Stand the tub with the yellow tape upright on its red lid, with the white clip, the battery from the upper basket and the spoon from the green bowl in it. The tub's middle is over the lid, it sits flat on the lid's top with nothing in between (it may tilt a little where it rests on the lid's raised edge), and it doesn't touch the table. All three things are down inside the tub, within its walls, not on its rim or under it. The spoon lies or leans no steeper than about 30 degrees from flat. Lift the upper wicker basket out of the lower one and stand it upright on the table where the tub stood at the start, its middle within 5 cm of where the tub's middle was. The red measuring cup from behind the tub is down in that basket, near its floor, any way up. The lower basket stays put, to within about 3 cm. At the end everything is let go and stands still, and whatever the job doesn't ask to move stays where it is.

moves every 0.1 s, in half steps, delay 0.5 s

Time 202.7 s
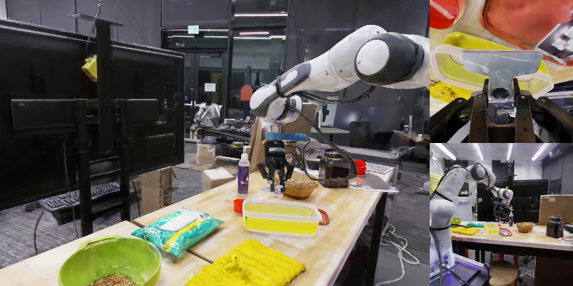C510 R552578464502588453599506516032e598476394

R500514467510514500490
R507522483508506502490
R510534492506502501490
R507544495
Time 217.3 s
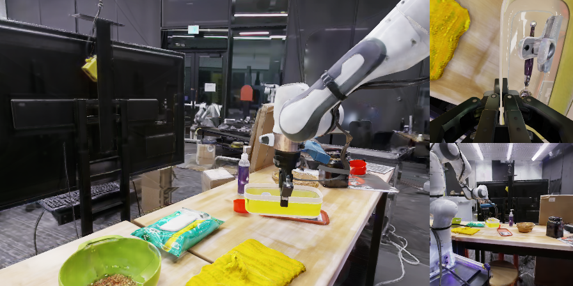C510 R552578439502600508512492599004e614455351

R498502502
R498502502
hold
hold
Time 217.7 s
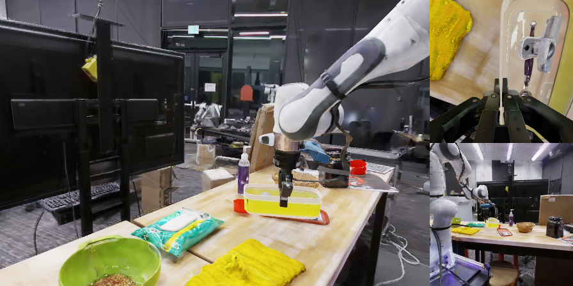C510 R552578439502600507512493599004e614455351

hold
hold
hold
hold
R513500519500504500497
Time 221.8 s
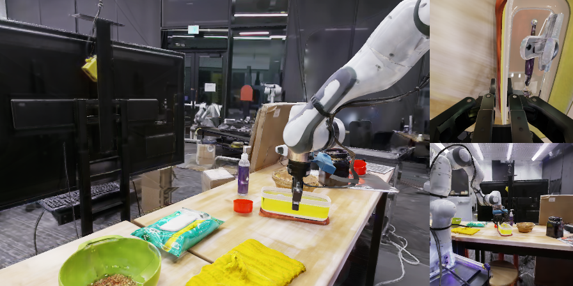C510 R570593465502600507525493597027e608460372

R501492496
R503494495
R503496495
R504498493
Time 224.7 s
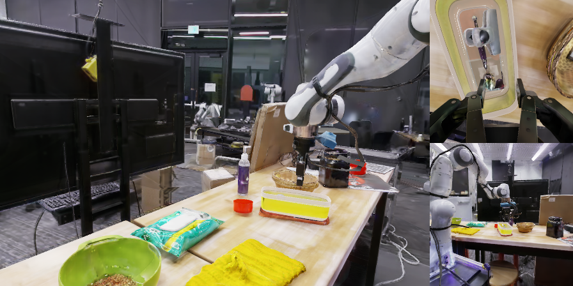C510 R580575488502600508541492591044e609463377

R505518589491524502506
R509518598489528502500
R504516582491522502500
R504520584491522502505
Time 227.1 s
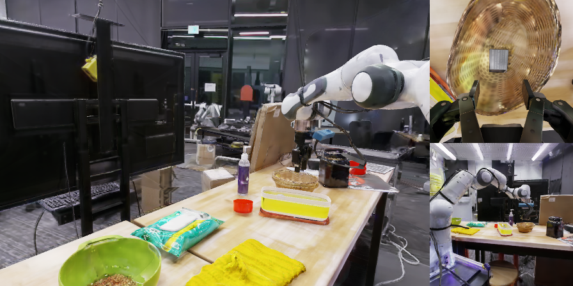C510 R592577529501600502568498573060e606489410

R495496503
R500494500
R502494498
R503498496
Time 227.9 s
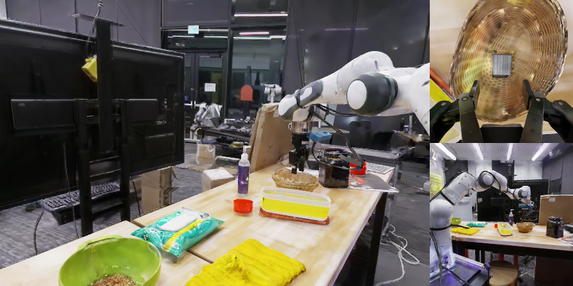C510 R590579529500600500570500571060e605493412

R501500496
R501500496
R501500496
R501500496
R501500496
R501500496
R501500496
R501498496
R500498498
R500496498
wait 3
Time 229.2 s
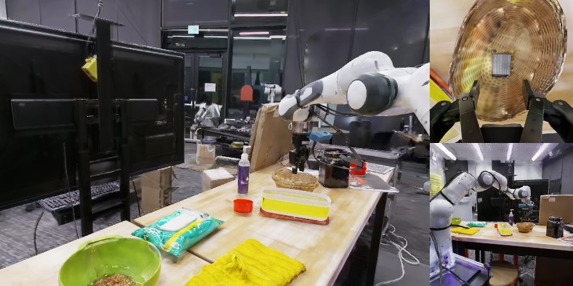C510 R590579529500600499570500571060e605493412

hold
hold
hold
R497524504
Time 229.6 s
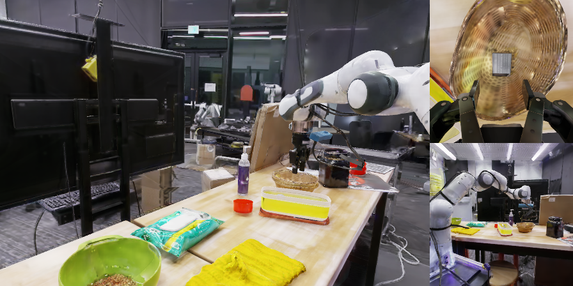C510 R590578529500600499570500571060e605492412

R497544504
R497568504
R495578507
R494578511
R493562513
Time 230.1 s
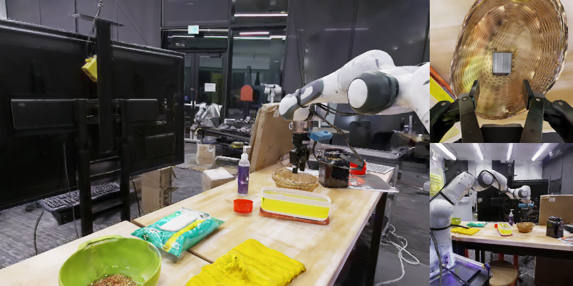C510 R591579528500600499570501571060e605492412

R495550515
R495540515
R495536515
R495534515
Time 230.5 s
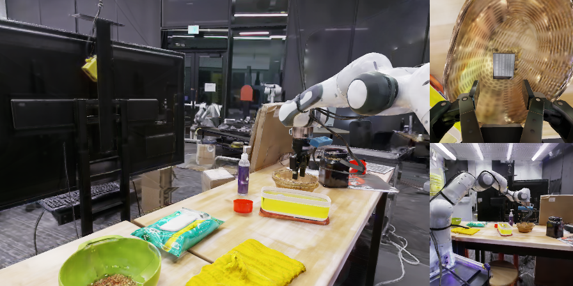C510 R591587527500600498571501571060e605493412

R493528515
R493528515
R495528515
R495530515
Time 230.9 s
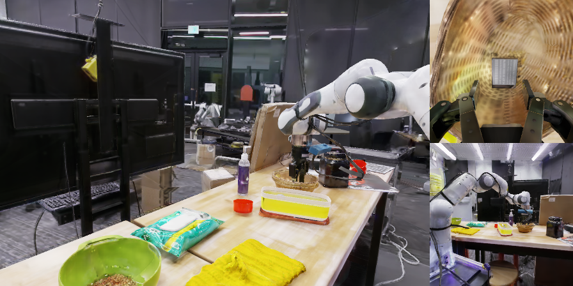C510 R591593527501600498571501571060e605495413

R495528515
R495522515
R495516515
R495512515
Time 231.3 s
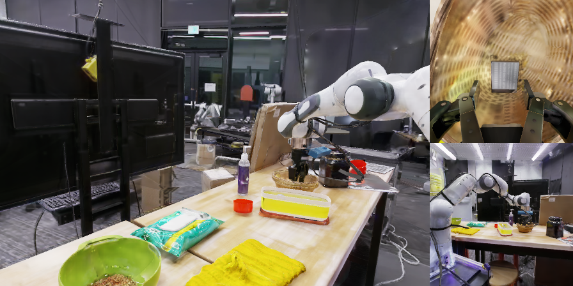C510 R591596527501600498571501571060e605496414

R495510515
R495510513502500500460
R496508509502500500460
R498504510502500500460
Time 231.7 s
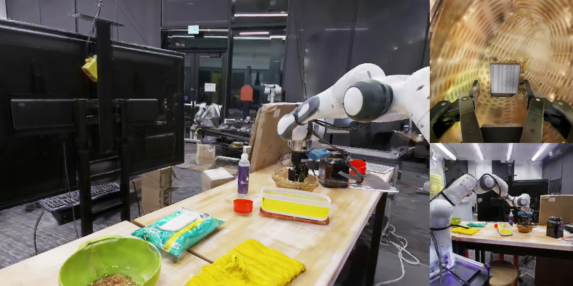C510 R591598527501600498571501571060e605497414

R499506506500500500460
R499508504500500500461
R499508504500500500461
R500506502500500500461
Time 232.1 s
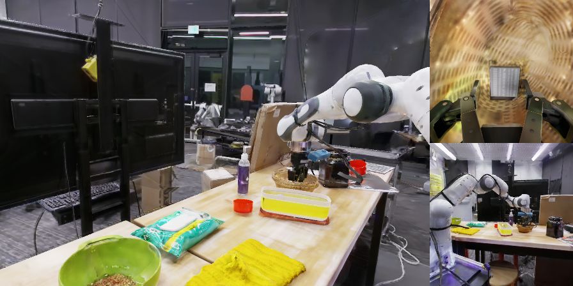C510 R590598528500600500570500571043e604497415

R502506500
R502506500
R502506500
R502506500
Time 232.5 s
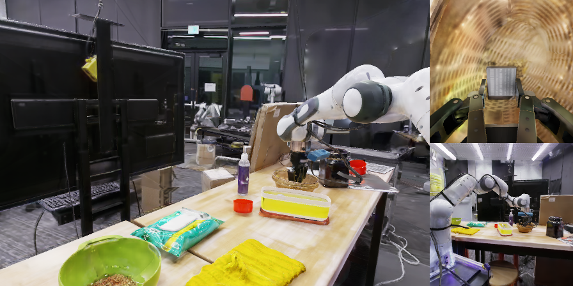C510 R590598529500600500570500571040e604498415

R502506500
R502506500
R502506500
R502506500
R502506500
R502506500
R502506500
R502506500
R502482500
R502460500
R502420498
R503382496
R504370489
R507372483
R510406480
R513440478495502497490
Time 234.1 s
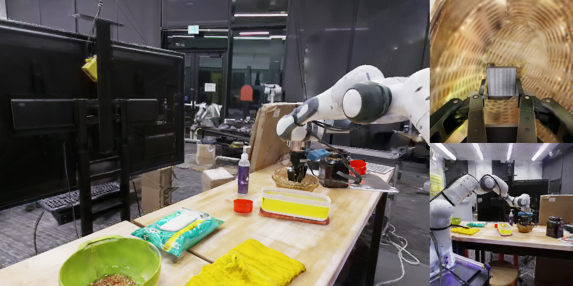C510 R589597530500600501570499571040e604497415

R513466478495502497490
R512478480495502497490
R512480480495502497490
R512480482495502497490
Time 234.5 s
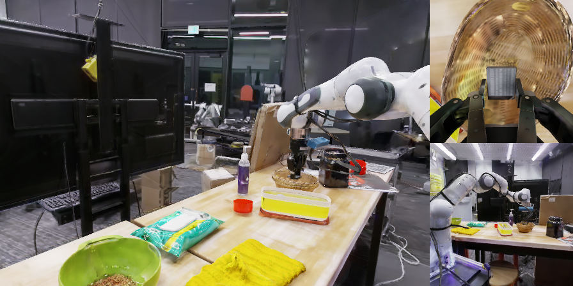C510 R588582532499600502570499572040e605495413

R511478484
R510480490
R507484493
R505492495
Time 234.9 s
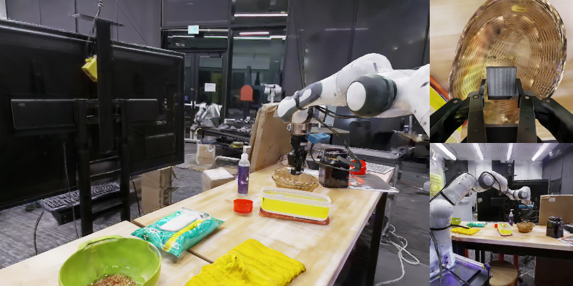C510 R588581531499600501570500572040e605494413

R505500497
R502506498
R500506498
R498506498
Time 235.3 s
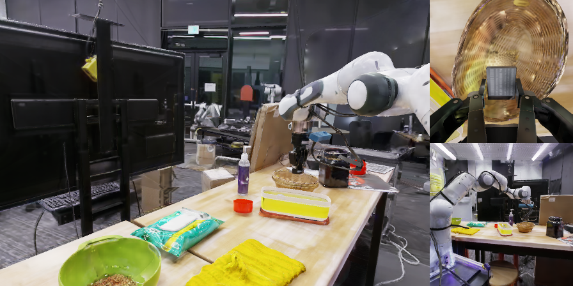C510 R590578529499600499570501572040e606493412

R498506498
R498504500
hold
hold
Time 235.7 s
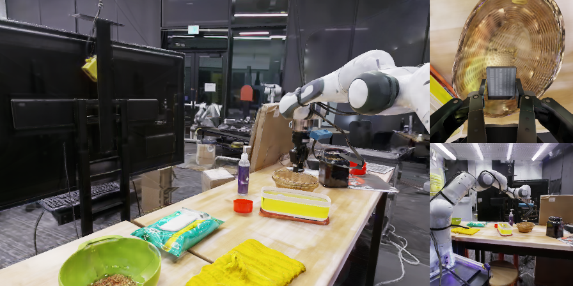C510 R590577529500600499570501571040e606492412

hold
hold
hold
hold
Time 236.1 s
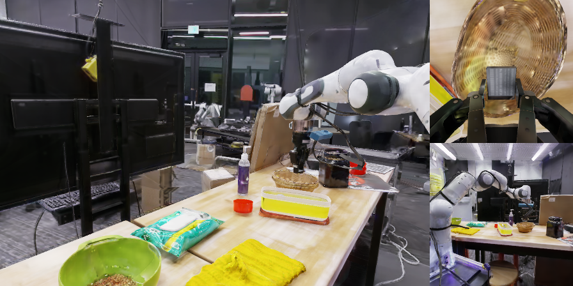C510 R590578529500600499570501571040e606492412

hold
R498500479502510500490
R495500456502518500490
R493498425502528500490
R491492400500534500490
R494488397500532500490
R496486389500534500490
R496488385500536500490
R499490394500532500490
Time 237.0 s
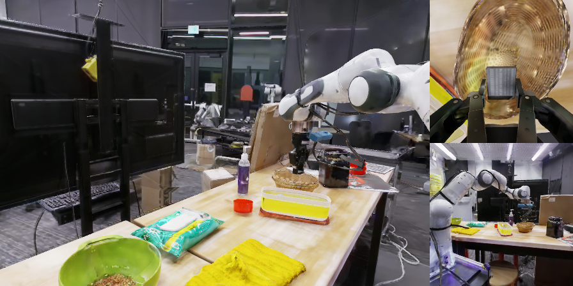C510 R589579526500600500575500566040e605489409

R497492391502534500490
R497492391502536500490
R498492400502534500490
R498490396502534502490
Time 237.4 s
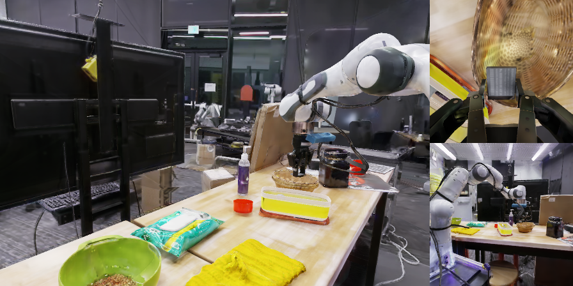C510 R587578512501600499586500551040e605478399

R498488396502534502490
R499488404502532500490
R497496402504534501490
R495502401504536501490
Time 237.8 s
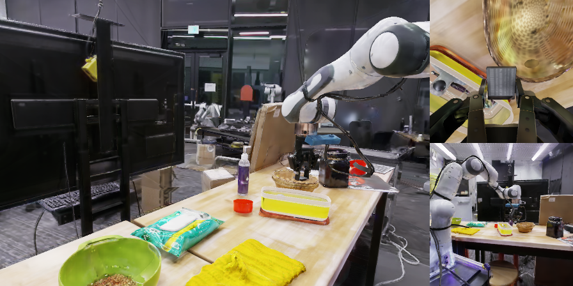C510 R585578498501600499594500535040e606470389

R498506418504530501490
R501528443502520500490
R504544468502510500490
R507548487502506500490
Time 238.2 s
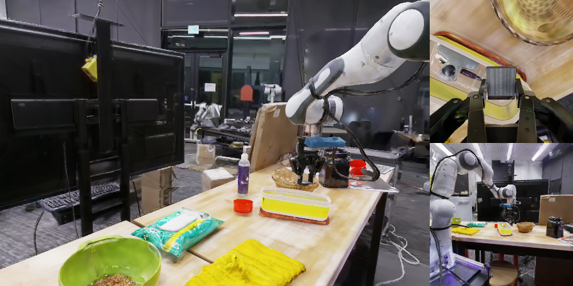C510 R585578486501600498598500521040e608464380

R504552499
R501548506
R498544512
R495538513
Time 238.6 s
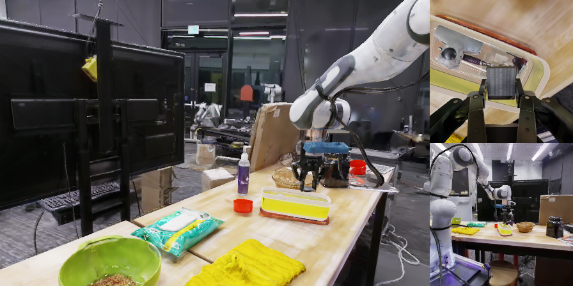C510 R584583475500600499600500509040e609461374

R495530513
R493524513
R491522513
R492522511
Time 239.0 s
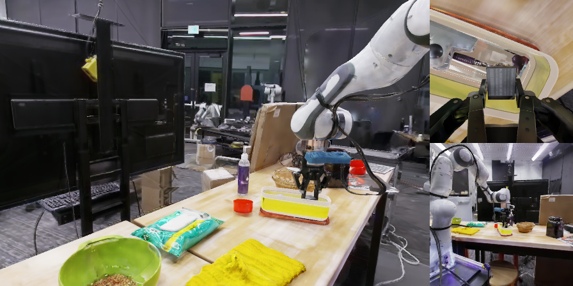C510 R585589474501600499600499509040e609462376

R490522510
R490520510
R490516510
R490510510
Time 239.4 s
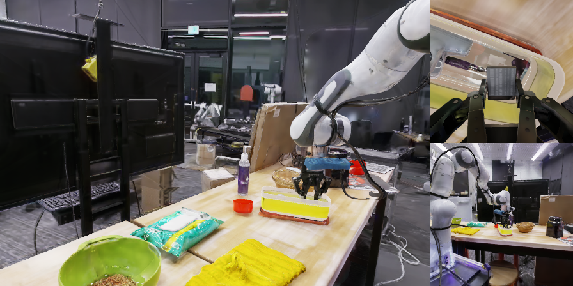C510 R586593474502600499600498509040e607463378

R490506510501502506490
R488504510501502506490
R490502510
R492502511
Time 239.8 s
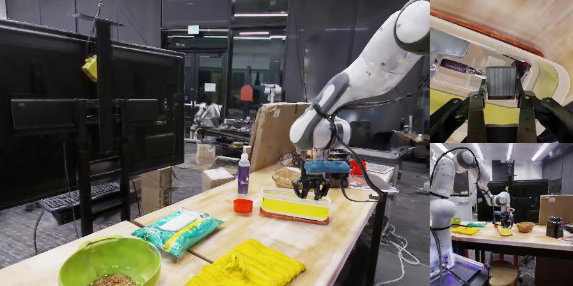C510 R586595474503600499600498509040e607464379

R494502509
R496502507
R496500507
R498498508
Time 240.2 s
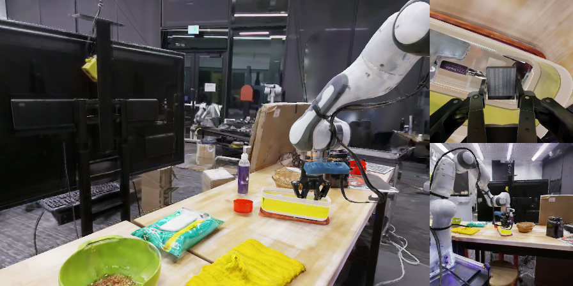C510 R585596474501600499600499507040e607464379

R499498506
hold
hold
hold
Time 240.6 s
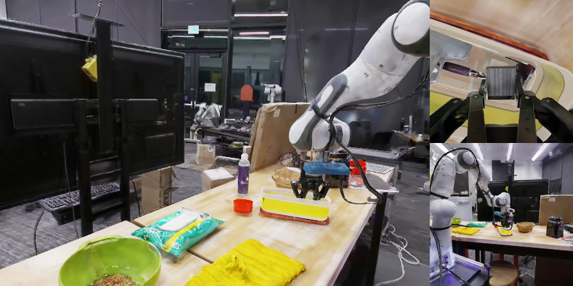C510 R584596475500600500600500507040e606464380

hold
hold
hold
hold
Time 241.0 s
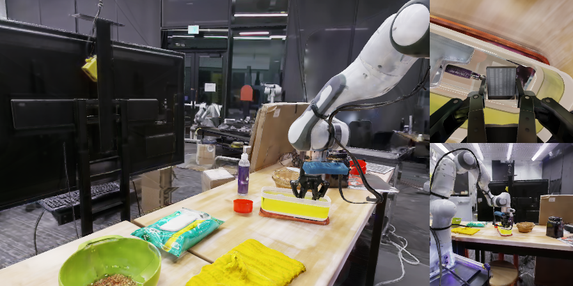C510 R584596476500600500600500508040e606464380

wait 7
R500498498500498500514
R500498500500498500512
R500498500500500500512
R500498500500500500507
hold
hold
hold
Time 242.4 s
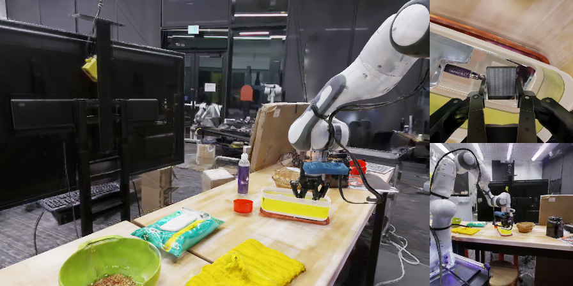C510 R584596475500600499600500508045e606464380

hold
hold
hold
hold
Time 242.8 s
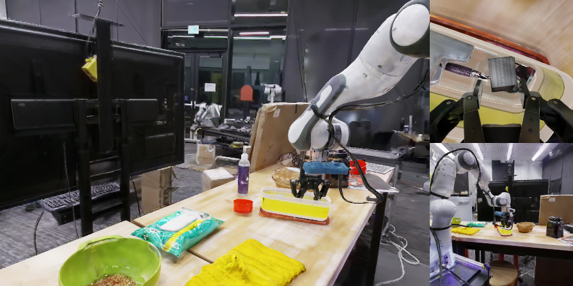C510 R584596476500600499600500508052e607464380

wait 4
R500472498
R500444498
R504402503
R509370508
R526388532503508505500
R544420554504516511500
R548462555504518511500
R550494565501518516494
R546510575500518518494
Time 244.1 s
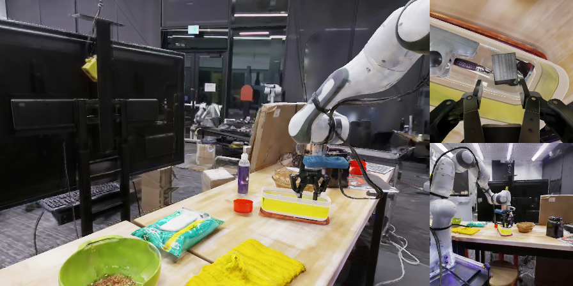C510 R583586476498600498600502509052e609462377

R548516587502520521495
R538518577501516515500
R539518579501516516500
R538516583500516518500
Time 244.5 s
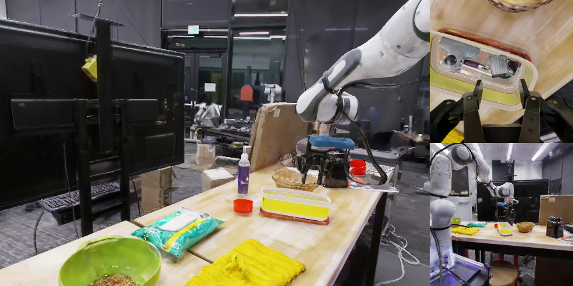C510 R590574483490600502600510500048e612461375

R543514592502518521500
R539516579501514515500
R541518580501514515493
R537518579501514515493
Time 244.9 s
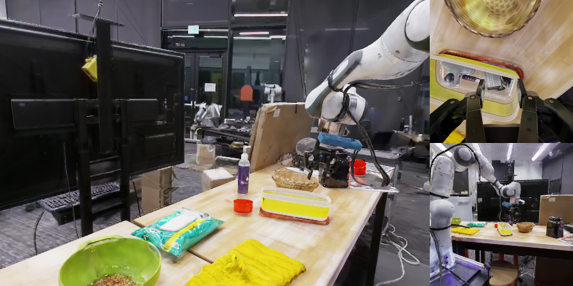C510 R596575491482598504598518492045e613463379

R536516576501516516494
R535516572499514514500
R529518561500512510500
R522518553500508508500
